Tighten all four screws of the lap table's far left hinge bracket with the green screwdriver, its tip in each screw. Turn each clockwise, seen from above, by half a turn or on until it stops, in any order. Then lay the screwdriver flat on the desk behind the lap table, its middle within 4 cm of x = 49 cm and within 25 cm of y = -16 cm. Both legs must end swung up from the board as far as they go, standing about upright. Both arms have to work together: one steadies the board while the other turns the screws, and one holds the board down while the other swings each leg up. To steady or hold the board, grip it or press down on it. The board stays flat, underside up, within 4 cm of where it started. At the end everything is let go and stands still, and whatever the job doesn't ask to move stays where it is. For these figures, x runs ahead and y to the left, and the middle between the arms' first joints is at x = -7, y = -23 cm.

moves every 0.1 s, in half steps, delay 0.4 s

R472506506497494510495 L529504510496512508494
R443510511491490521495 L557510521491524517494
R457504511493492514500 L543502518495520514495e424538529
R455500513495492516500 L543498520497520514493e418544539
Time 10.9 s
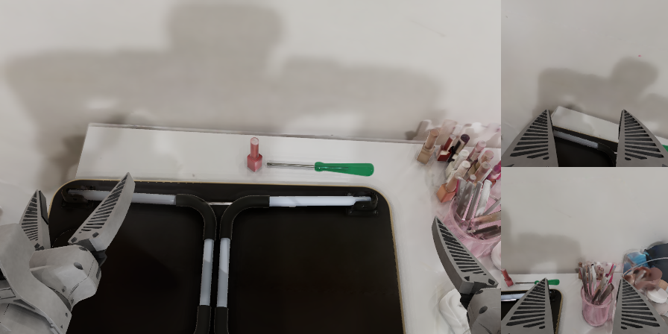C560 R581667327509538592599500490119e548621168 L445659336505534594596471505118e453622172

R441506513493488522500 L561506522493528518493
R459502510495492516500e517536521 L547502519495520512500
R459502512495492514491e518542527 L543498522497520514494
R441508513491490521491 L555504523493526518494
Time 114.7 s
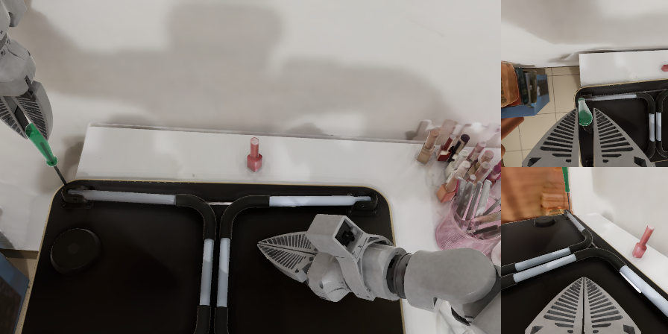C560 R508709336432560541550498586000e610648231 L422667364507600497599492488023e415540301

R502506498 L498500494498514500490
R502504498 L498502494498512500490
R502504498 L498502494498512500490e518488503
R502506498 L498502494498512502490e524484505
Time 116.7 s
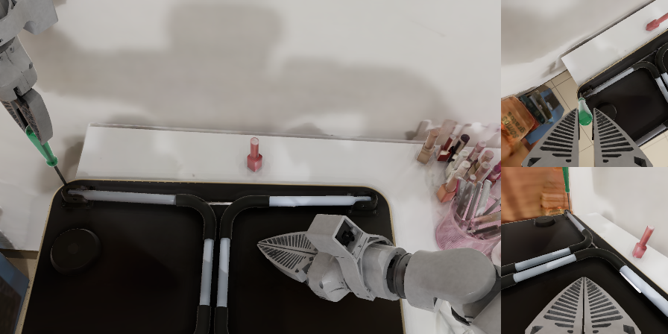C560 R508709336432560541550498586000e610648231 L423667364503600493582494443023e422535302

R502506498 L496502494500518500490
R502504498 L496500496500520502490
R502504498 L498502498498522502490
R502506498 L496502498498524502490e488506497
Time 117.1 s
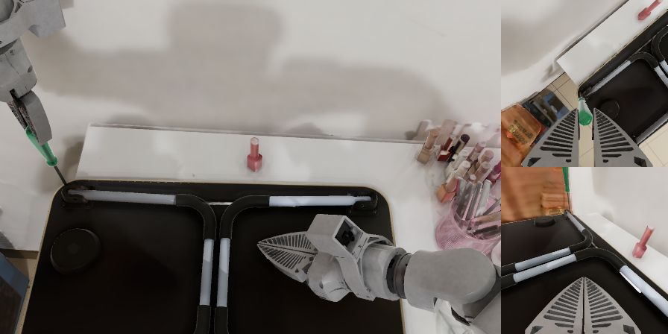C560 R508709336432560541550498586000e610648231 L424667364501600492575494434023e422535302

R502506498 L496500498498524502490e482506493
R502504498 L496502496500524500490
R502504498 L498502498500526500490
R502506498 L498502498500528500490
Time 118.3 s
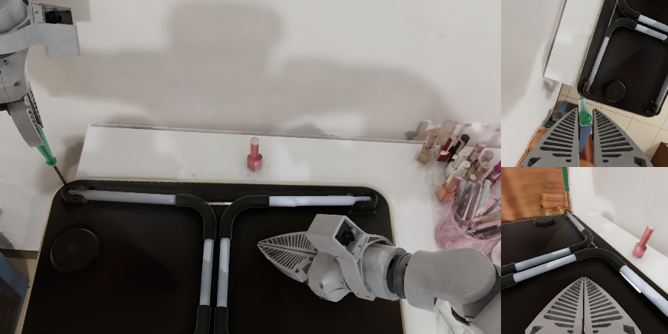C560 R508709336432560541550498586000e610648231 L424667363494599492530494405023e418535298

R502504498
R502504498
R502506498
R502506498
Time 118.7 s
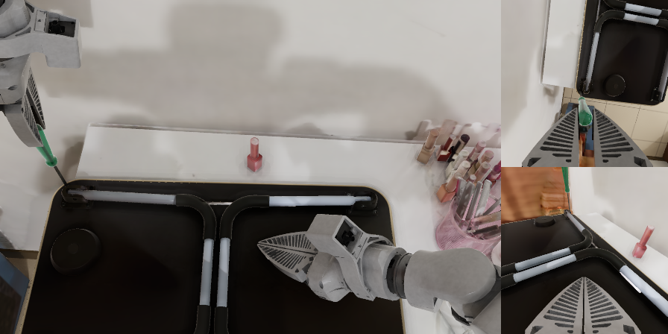C560 R508709336432560541550498586000e610648231 L425667363493599493512494401023e415535297

R502504498
R502504498
R502506498
R502506498
R502504498
R502504498
R502506498
R502506498 L498502498500512500490
R502504498 L498502498500526500490
R502504498 L498500500498532502490
R502506498 L498500500498530502490
R502506498 L496502498500530500490e484506493
R502504498 L496502498500532500490e479508489
R502504498 L498502498500532500490
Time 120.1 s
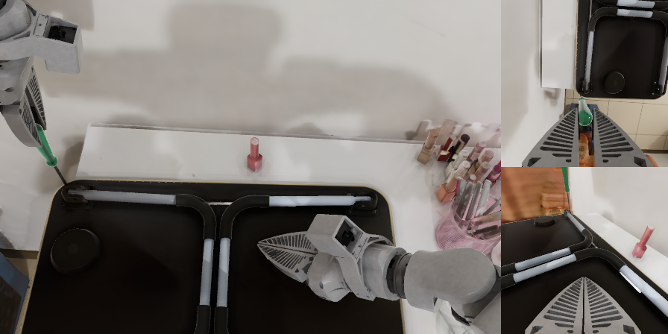C560 R508709336432560541550498586000e610648231 L425667363491599493500493400023e415535296

R502506498 L500502498498532500490
R502506498 L500500498498532500490
R502504498 L500502498500532500490
R502504498 L500502498500530500490
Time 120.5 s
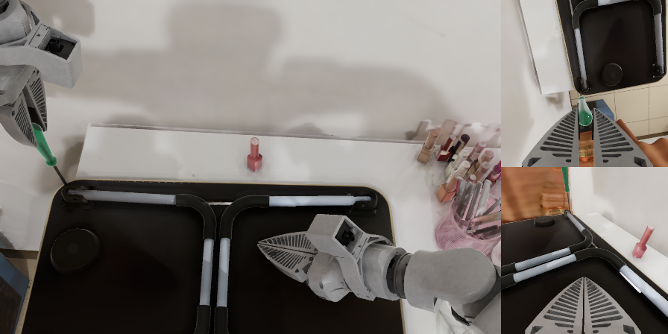C560 R508709336432560541550498586000e610648231 L425667363489599495478493403023e413535295

R502506498 L500502498498530500490
R502506498 L500500498498532500490
R502504498 L498502498498532500490e486510495
R502504498 L498502498500530500490e484510493
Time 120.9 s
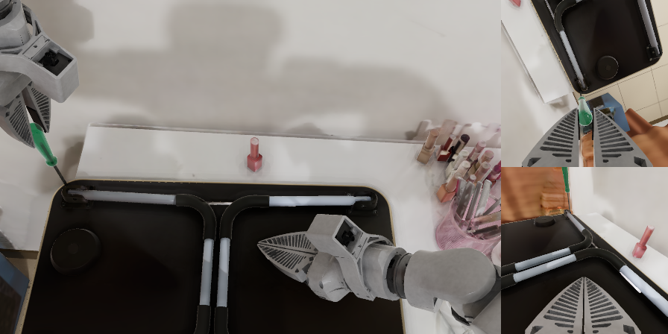C560 R508709336432560541550498586000e610648231 L425667362488599497458492409023e412535294

R502506498 L498502498500530500490
R502506498 L498502498498530502490
R502504498 L498502498498530502490
R502504498 L498502500498530500490
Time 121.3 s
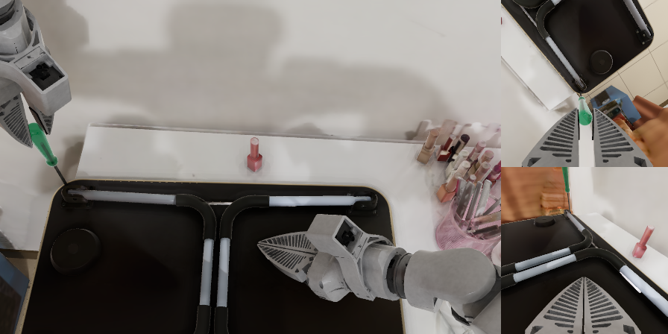C560 R508709336432560541550498586000e610648231 L426667362486599500437491423023e411536294

R502506498 L496502500498530500490e488510495
R502506498 L496502498500530500490e486512495
R502504498 L498502498500530500490
R502504498 L498502498498530502490
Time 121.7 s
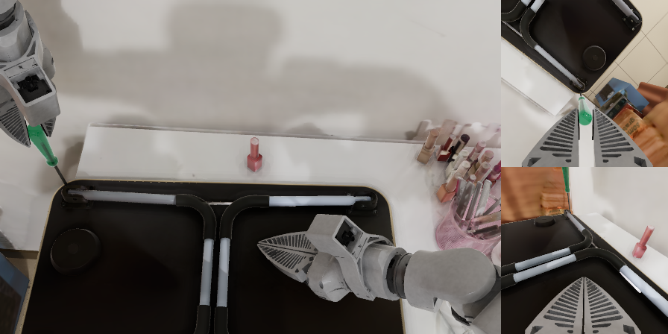C560 R508709336432560541550498586000e610648231 L426667361486599502421490439023e409537293

R502506498 L498502498498528502490
R502506498 L498502498498528500490e488512497
R502504498 L498502498498528500490e484514497
R502504498 L496504498498526500490
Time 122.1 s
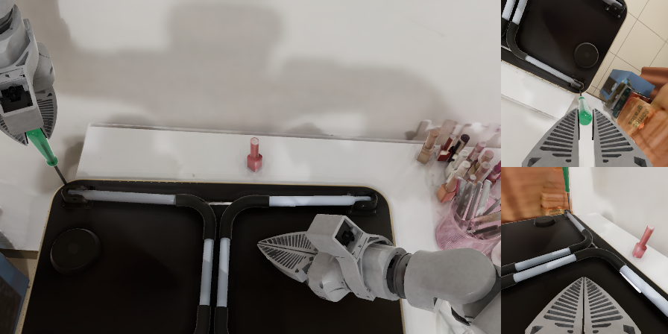C560 R508709336432560541550498586000e610648231 L426667361486599505411490456023e408538292

R502506498 L498502498500526500490
R502506498 L498502498500524500490
R502504498 L498502498498524500490
R502504498 L498502500498524502490
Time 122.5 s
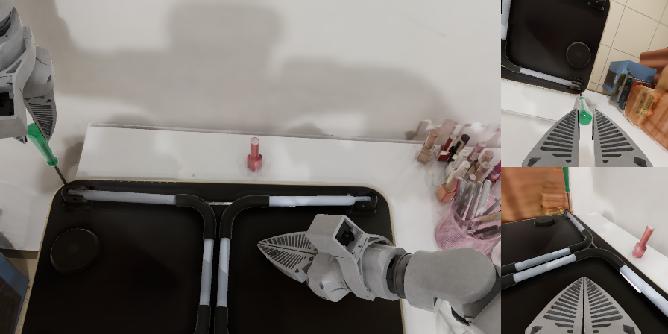C560 R508709336432560541550498586000e610648231 L425667360486599508403488477023e406539292

R502506498 L498502498498524502490
R502506498 L498502498498522500490e488514497
R502504498 L496502498498522500490e486514497
R502504498 L496504498498520500490
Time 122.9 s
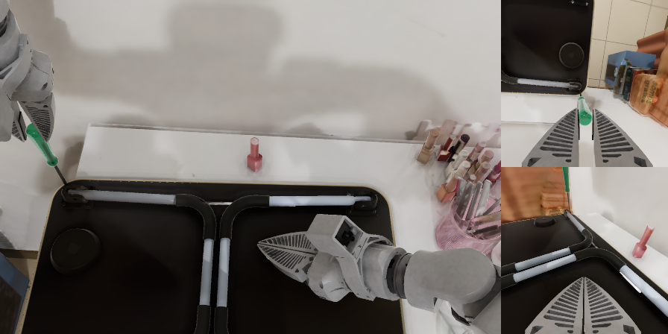C560 R508709336432560541550498586000e610648231 L425667360487599510401488495023e405540292

R502506498 L498502498500520500490
R502506498 L496502498500518500490
R502504498 L498502498500518500490
R502504498 L498502498498514502490
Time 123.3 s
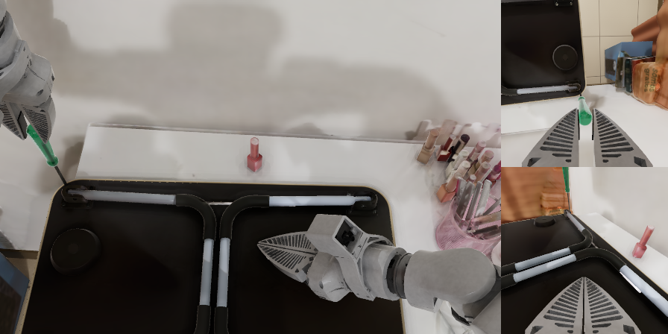C560 R508709336432560541550498586000e610648231 L425667360488599511401487510023e404542292

R502506498 L498502498498512502490e506494502
R502506498 L498502500500512500490
R502504498 L496500500500510500490
R502504498 L498502498500506500490e506490500
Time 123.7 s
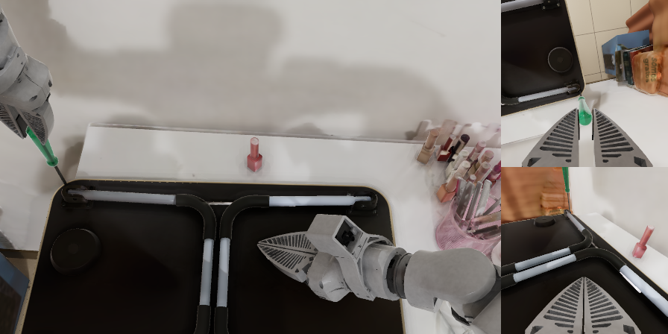C560 R508709336432560541550498586000e610648231 L425667359490599513404487525023e402543291

R502506498 L498502498500506500490e510486501
R502506498
R502504498
R502504498
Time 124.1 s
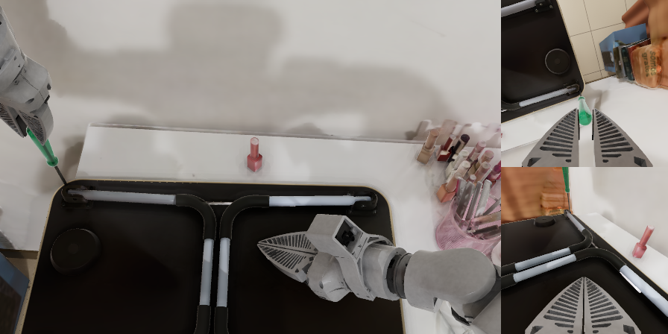C560 R508709336432560541550498586000e610648231 L425667359490599513406487532023e402543291

R502506498
R502506498
R502504498
R502504498
